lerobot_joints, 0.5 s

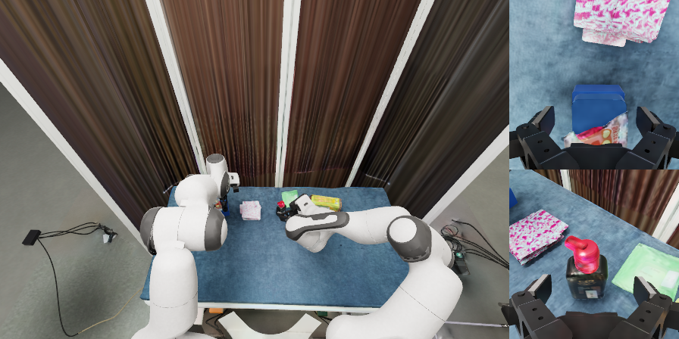R joints -43 57 54 -132 3 206 -108, 624 -78 74, 58 50 -64, 66 -75 1, 85. L joints -5 36 4 -103 -4 139 32, 654 230 69, 0 -1 -100, -97 -23 0, 85. Camera -62 28 1162, 65 4 -76, 4 -100 -2
{"right_j1.pos": -43.1, "right_j2.pos": 57.2, "right_j3.pos": 53.6, "right_j4.pos": -131.9, "right_j5.pos": 2.8, "right_j6.pos": 205.5, "right_j7.pos": -108.2, "right_grip.pos": 100, "left_j1.pos": -5.1, "left_j2.pos": 36.2, "left_j3.pos": 3.7, "left_j4.pos": -102.9, "left_j5.pos": -3.7, "left_j6.pos": 138.7, "left_j7.pos": 32.2, "left_grip.pos": 100}

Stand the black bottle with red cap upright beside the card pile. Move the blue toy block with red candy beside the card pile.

{"right_j1.pos": -57.5, "right_j2.pos": 44.8, "right_j3.pos": 64.9, "right_j4.pos": -143.2, "right_j5.pos": 2.0, "right_j6.pos": 200.2, "right_j7.pos": -102.6, "right_grip.pos": 100, "left_j1.pos": -5.4, "left_j2.pos": 27.5, "left_j3.pos": 4.2, "left_j4.pos": -103.9, "left_j5.pos": -2.8, "left_j6.pos": 131.2, "left_j7.pos": 32.0, "left_grip.pos": 100}
